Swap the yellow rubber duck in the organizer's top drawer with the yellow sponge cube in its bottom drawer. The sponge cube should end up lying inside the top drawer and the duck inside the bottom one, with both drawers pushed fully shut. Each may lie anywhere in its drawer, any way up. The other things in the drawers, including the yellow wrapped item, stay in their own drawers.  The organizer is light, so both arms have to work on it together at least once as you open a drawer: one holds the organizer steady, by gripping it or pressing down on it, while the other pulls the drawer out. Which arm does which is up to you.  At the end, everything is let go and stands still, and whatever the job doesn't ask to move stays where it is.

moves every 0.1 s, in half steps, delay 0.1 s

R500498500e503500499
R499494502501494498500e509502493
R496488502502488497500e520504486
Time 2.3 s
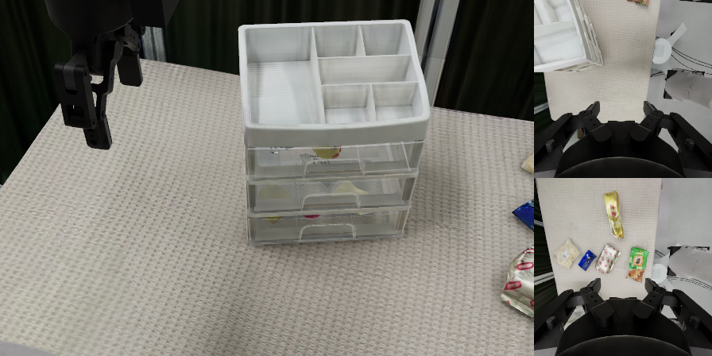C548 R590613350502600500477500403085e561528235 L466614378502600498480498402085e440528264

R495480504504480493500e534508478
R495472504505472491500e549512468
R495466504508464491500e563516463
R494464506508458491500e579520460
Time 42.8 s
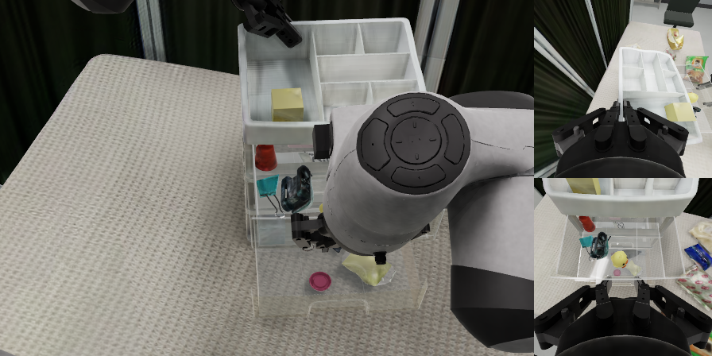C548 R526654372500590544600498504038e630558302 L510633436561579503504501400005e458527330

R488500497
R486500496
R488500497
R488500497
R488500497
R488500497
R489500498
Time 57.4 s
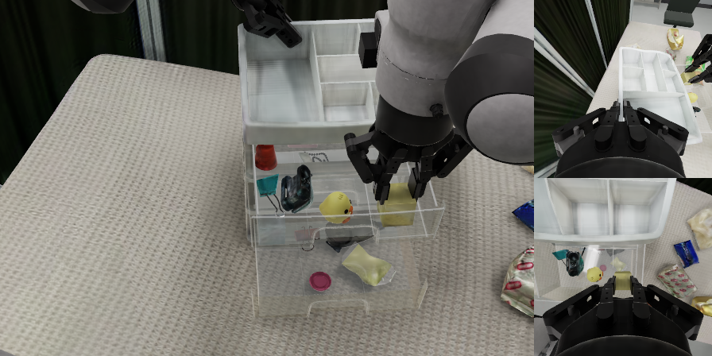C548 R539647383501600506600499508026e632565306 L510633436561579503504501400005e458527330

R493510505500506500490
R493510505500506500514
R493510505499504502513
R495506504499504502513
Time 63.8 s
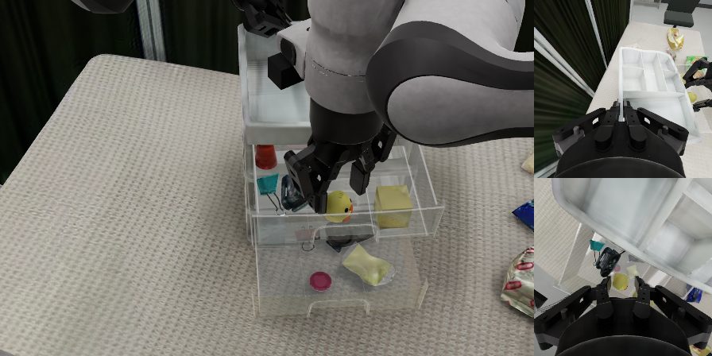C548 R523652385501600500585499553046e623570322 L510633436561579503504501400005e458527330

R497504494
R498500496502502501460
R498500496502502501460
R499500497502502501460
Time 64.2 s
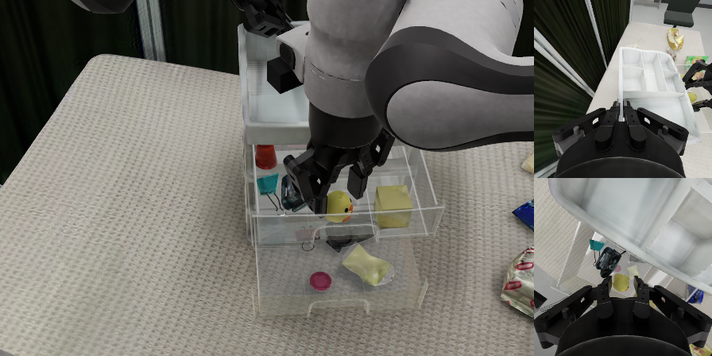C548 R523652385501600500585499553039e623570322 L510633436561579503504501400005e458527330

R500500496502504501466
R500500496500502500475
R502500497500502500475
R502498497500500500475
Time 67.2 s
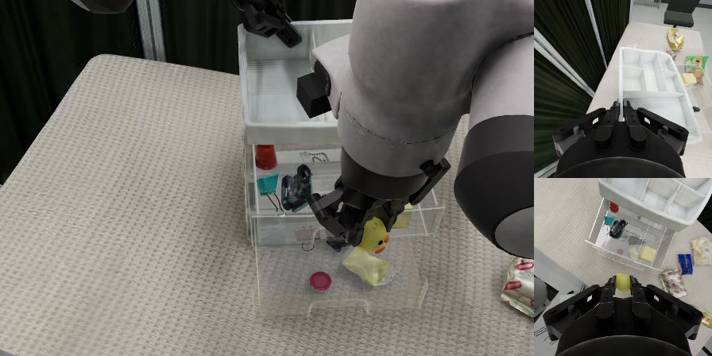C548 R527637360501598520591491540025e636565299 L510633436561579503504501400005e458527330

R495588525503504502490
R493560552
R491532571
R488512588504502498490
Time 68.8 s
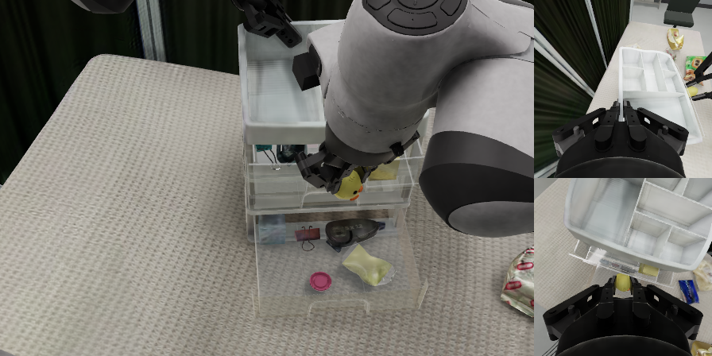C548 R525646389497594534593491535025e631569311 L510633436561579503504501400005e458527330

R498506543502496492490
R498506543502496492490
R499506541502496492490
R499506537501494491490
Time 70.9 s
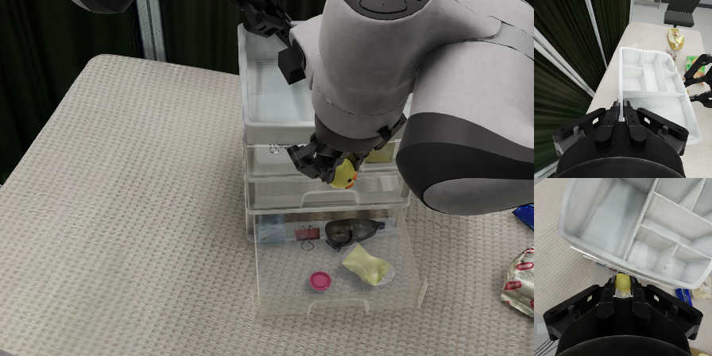C548 R522649392499595531589486544025e626566316 L510633436561579503504501400005e458527330

R466544431475468495490
R463560441477462500490
R456568453480458507490
R448576467482454515490
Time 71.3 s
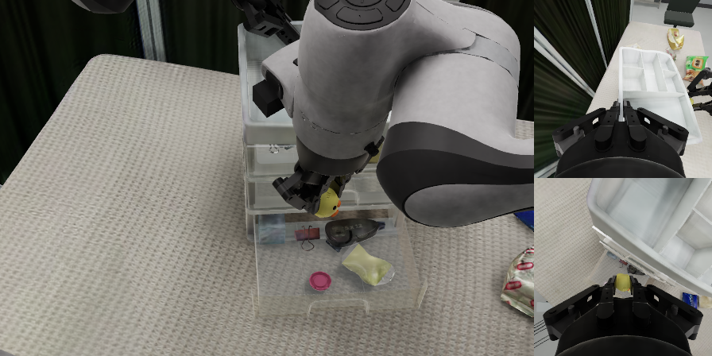C548 R518656386498597523579487560025e624568320 L510633436561579503504501400005e458527330

R440578476483454520490
R453580486487466518490
R464576490491480516490
R474562489493490512490
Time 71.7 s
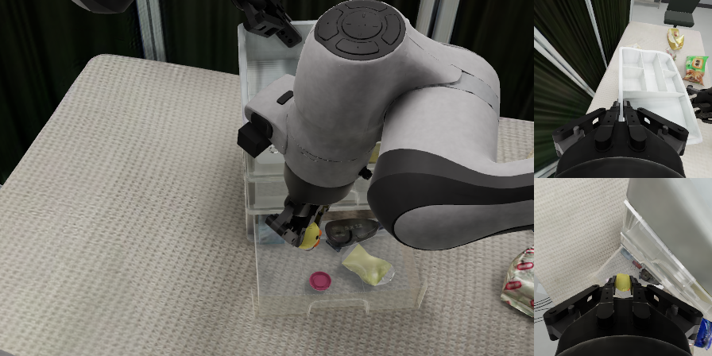C548 R513668384490598516567494574025e623574324 L510633436561579503504501400005e458528330

R477550489496496511490
R478540490497498510490
R478534490497498510490
R478530490498500508490
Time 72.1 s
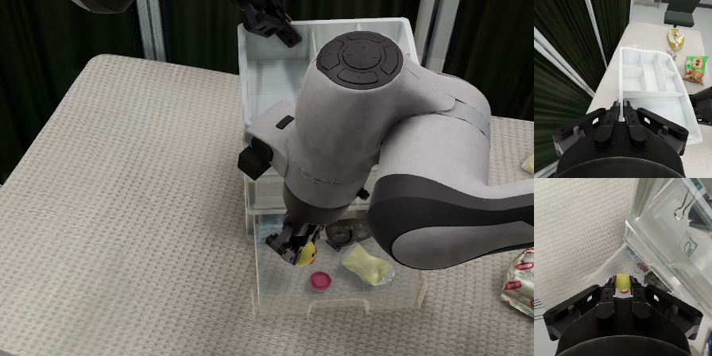C548 R513675384489598515565496575025e622578327 L510633436561579503504501400005e458528330

R478526490498500508490
R479524488498500508490
R479520488497502510490
R479520488497502510490
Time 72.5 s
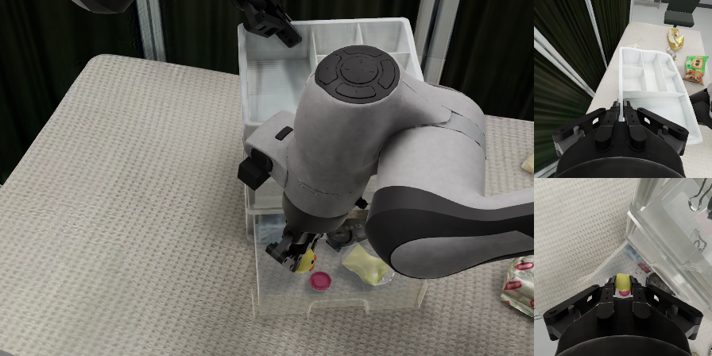C548 R513678384489598515565495576025e622580328 L510633436561579503504501400005e458528330

R479520488497502510490
R479516488497502510490
R478510487497502510490
R477506489498502508490
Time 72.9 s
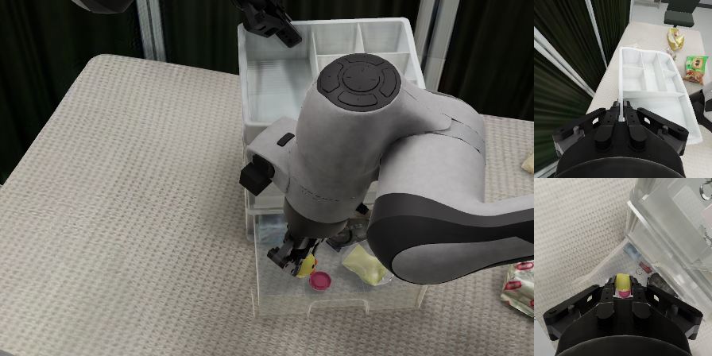C548 R513680384489598515565496576025e622581328 L510633436561579503504501400005e458528330

R477504489498502508490
R478504487498502508518
R479504488498502508518
R482504487498504508518
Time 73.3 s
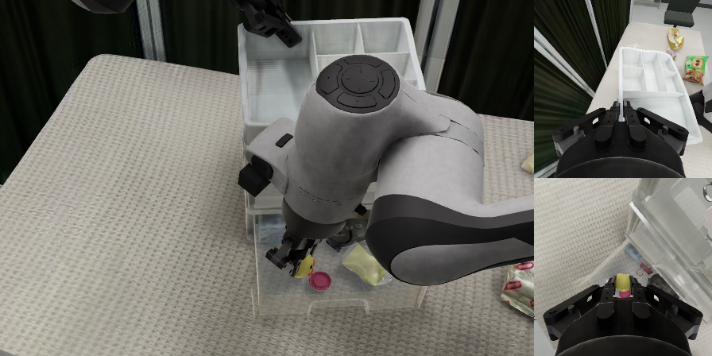C548 R512680384488598515564496577032e622582328 L510633436561579503504501400005e458528330

R485502489497504505511
R492502490
R499500495
R506498497
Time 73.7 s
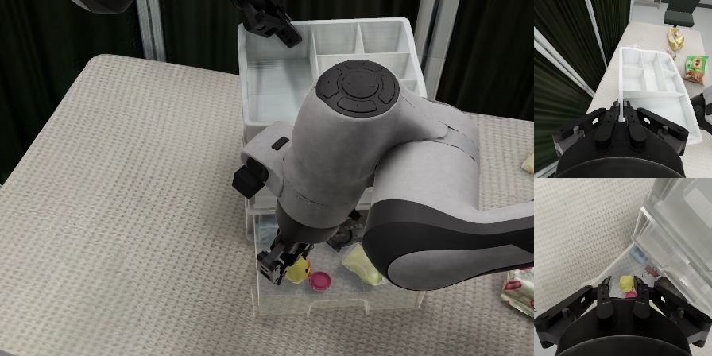C548 R509681383484598514565500576043e623585329 L510633436561579503504501400005e458528330

R510498499
R509498501
R507496500
R504496500
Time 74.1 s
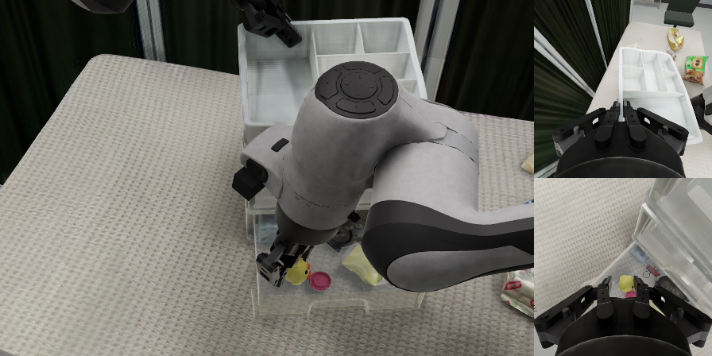C548 R510681383485598514566499575043e623586329 L510633436561579503504501400005e458528330

R504494500
R503496499
R503496499
hold
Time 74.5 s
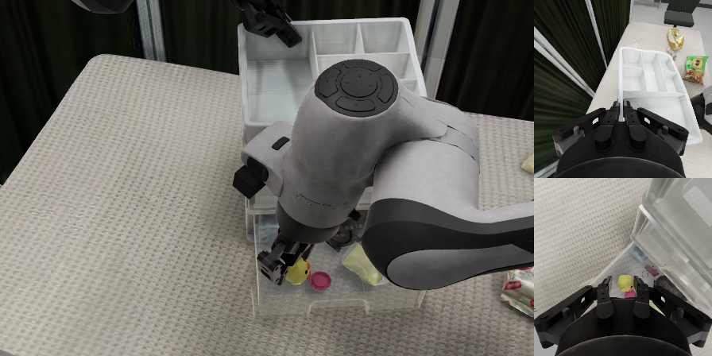C548 R510681383486598514566499575043e623586329 L510633436561579503504501400005e458528330

hold
hold
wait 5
R503454499
R501406498
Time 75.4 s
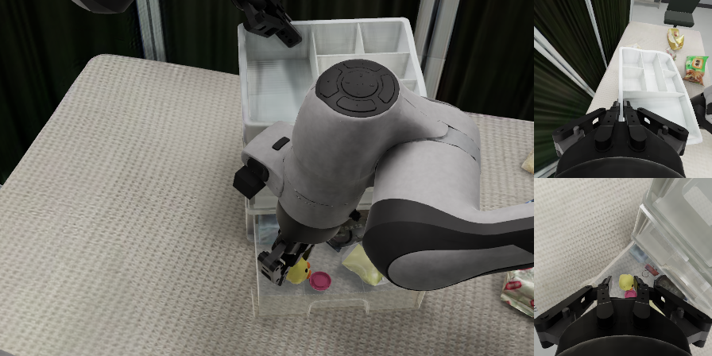C548 R510680383486598514566499575043e624585328 L510633436561579503504501400005e458528330

R505392484498508499500
R509400468498516496500
R517444447494530494500
R518482429492542493500
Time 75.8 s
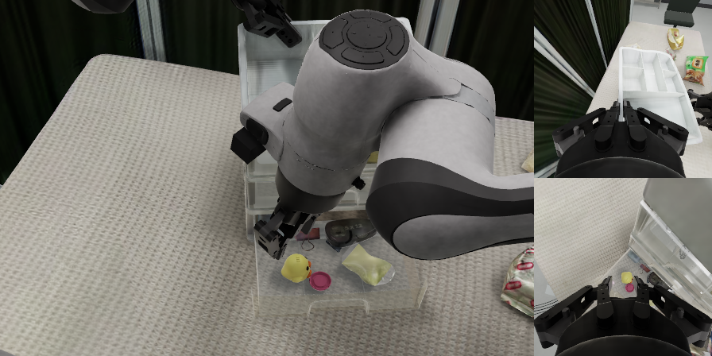C548 R510664381486598515571499570043e625580324 L510633436561579503504501400005e458528330

R518504422491548492500
R517510420491552492500
R517508420491554492500
R518504422491554492500
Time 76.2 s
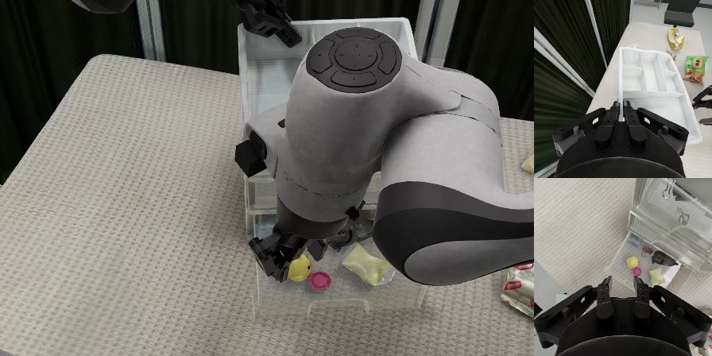C548 R512665369493599514587499550043e626575322 L510633436561579503504501400005e458528330

R519506428492554493500
R518510434494554494500
R513538454503550499500
R508564475512544503500
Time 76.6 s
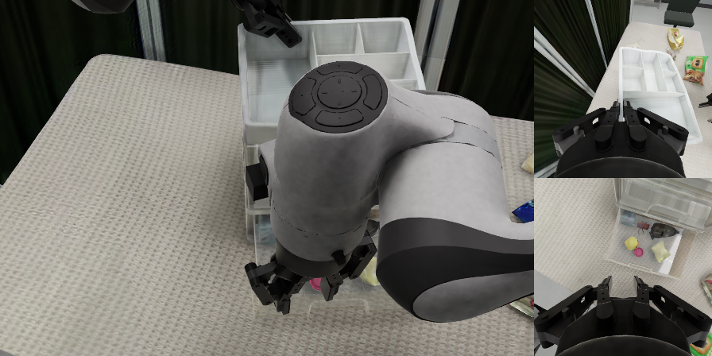C548 R514667359499599513597498525043e625572321 L510633436561579503504501400005e458528330

R502566492516534505500
R492566514519526507500
R485558533523522509500
R480534558525514508500
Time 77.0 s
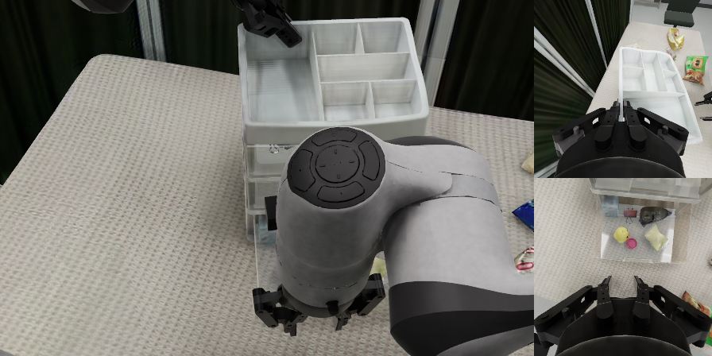C548 R516676359502597523600496509043e624571322 L510633436561579503504501400005e458528330

R478512573524508507500
R479500592524502507500
R478498605526500506500
R479504611529500506500
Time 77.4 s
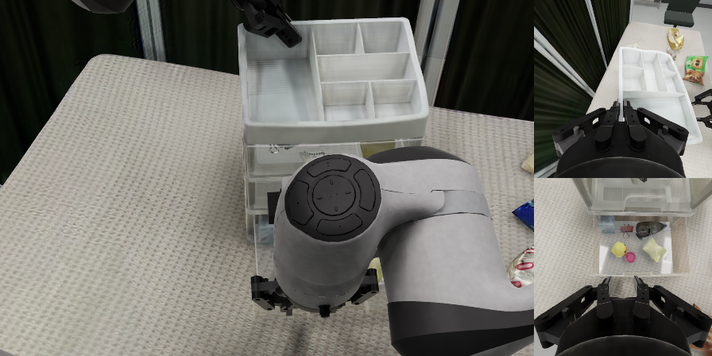C548 R515677369501594535600497505043e622572324 L510633436561579503504501400005e458528330

R477508610529500506500
R478508582522498506500
R478508573520498505500
R479506567518498506500
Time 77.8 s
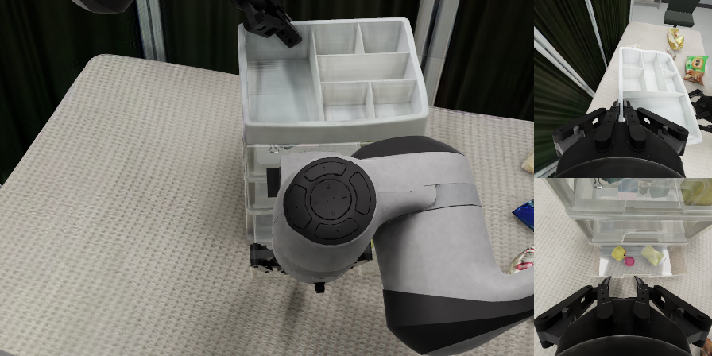C548 R515677382501588547600497504043e620573327 L510633436561579503504501400005e458528330

R479508564516498505500
R479508555513498505500
R481508549509496505500
R480510542504496505500
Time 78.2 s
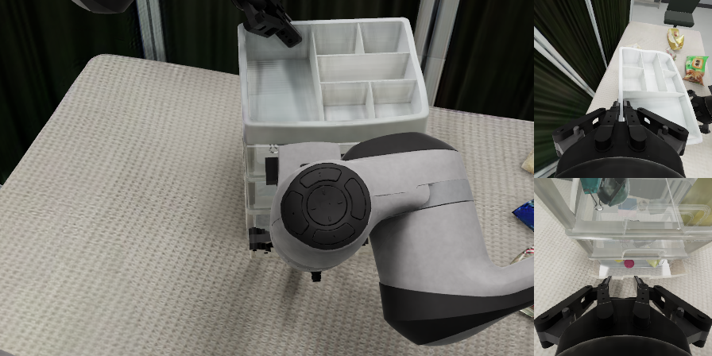C548 R515676389501584554600497503043e618573328 L510633436561579503504501400005e458528330

R480510537501496505500
R480510535
R480510535
R481512533
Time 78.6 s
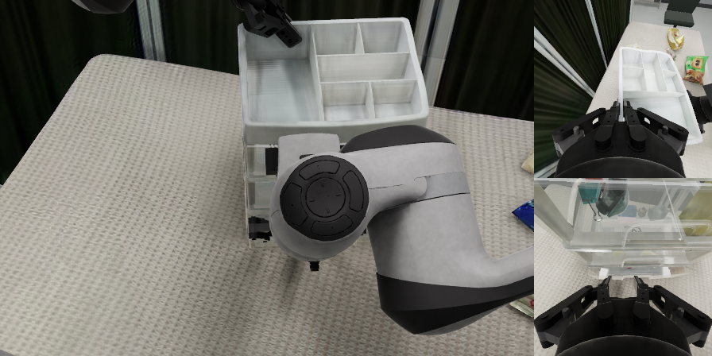C548 R514676393501584555600498502043e617574329 L510633436561579503504501400005e458528330

R481512533498494503500
R480512526499494502500
R481514521499494502500
R480514514498492503500
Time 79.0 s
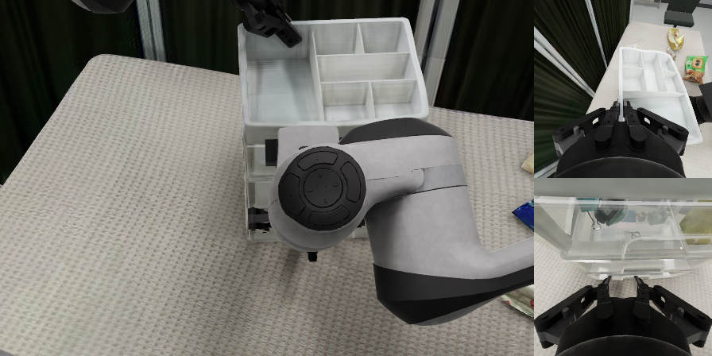C548 R514676395501583555600498502043e617574329 L510633436561579503504501400005e458528330

R481514512498492503500
R482514510498492503500
R482514510498492503500
R485512510497494501500
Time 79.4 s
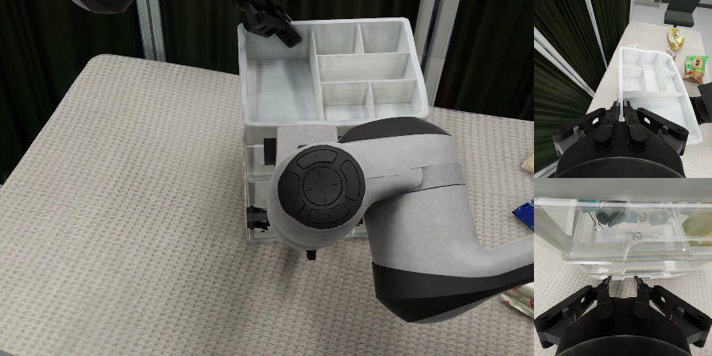C548 R513676396500584555600499503043e616574330 L510633436561579503504501400005e458528330

R489510510
R493506508
R496504507
R498502508
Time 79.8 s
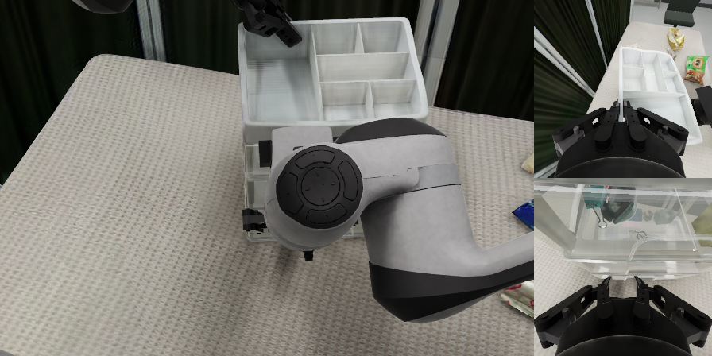C548 R512677396499584555600498505043e615574331 L510633436561579504504501400005e458528330

R498502508
R498502508
R499488481496500502500
R501472454492500502500
R502470450492500502500
R509450433488500500500 L499500497498498499538
R519438423485502498500 L499500497498498499538
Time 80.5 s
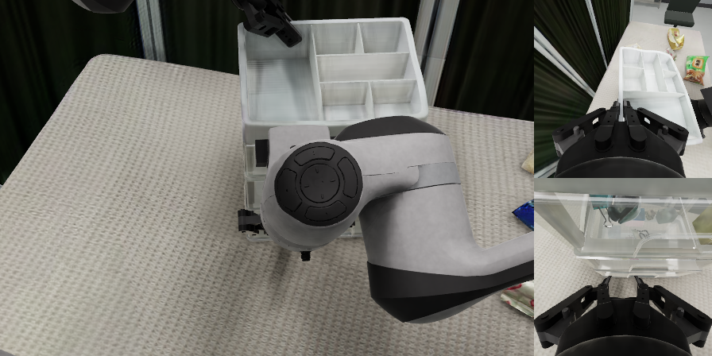C548 R510675393497585553600500506043e616573329 L510633436561579503504501400007e458528331

R525444434487502495500 L499500497498498499535
R535432440483502493500 L501492498499498497526
R541426445480502491500 L500484500502498497517
R541436454483502490500 L502480501502498497509
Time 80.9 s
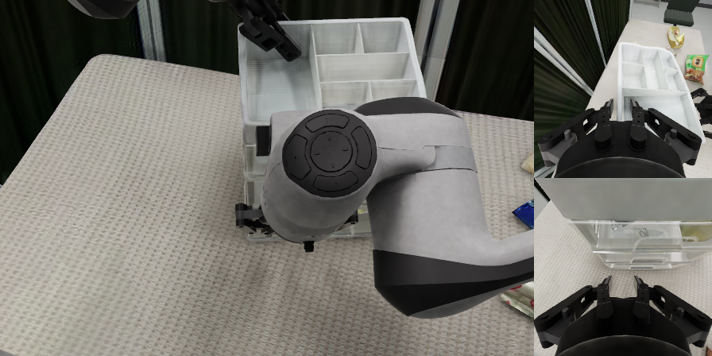C548 R510665386495589545600503506043e620570325 L510635436560580502504500400042e458528331

R537458464490502489500 L484456500
R533484468493502489500 L469440498
R528500468494502490500 L458430496
R524502470494502490500 L465446489
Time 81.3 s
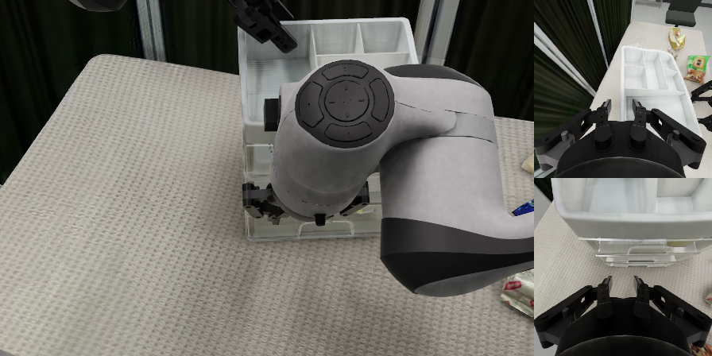C548 R512660385495590542600503506043e622567321 L507630438561579505505503400042e457527329

R523502472496502491500 L471454483
R523500472496502491500 L477464480493500500500
R520498477498502492500 L480468479491500499500
R515496486500500493500 L482470480491500499500
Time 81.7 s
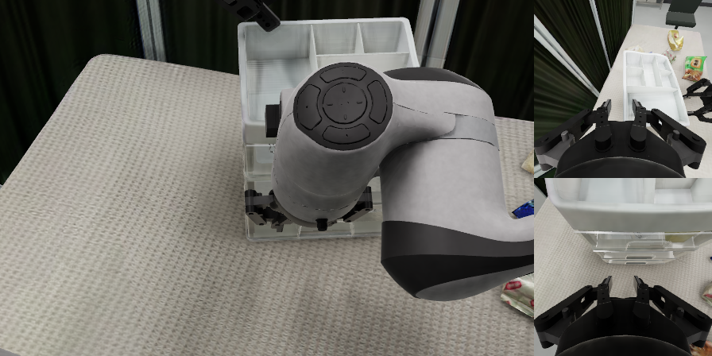C548 R514660383497591540600501505043e622566320 L503624438561579506505504400042e455525326

R510496494 L483474481491500499500
R504498500 L485476482493500500500
L487478483493500500500
L487478483493502500500
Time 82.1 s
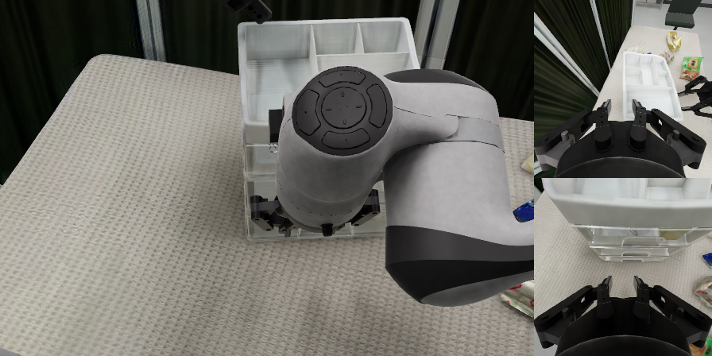C548 R515660382500591541600498505043e622565319 L500621437561579506506504400042e453525324

L487478483492502498500
R496500502 L490480485492500498500
R496500502 L494486487494500499500
R496500502 L496488486493500500500
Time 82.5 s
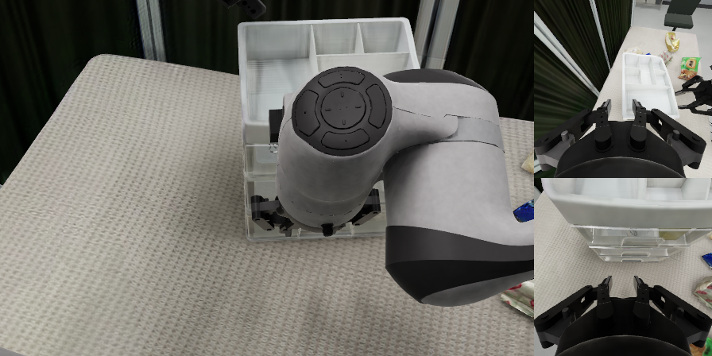C548 R515660382500591541600498505043e622564319 L499619437561579506506503400042e453524323

R496500502 L499492486493500500500
R496500502 L499492486493500500500
R496500502 L501492487493500500500
R496500502 L500492488494500499500
